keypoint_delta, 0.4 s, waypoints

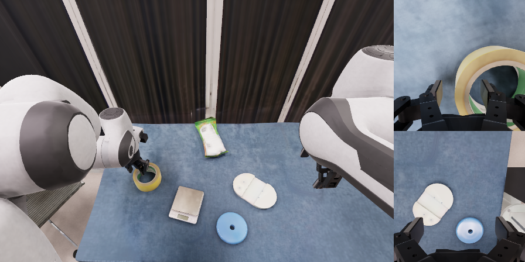R 286 504 302, 1 100 -1, 4 -1 -100, 85. L -259 783 472, 0 100 0, 97 0 -25, 46. Camera 828, -1 75 66, 100 2 0

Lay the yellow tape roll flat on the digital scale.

L499498499462500509539500489
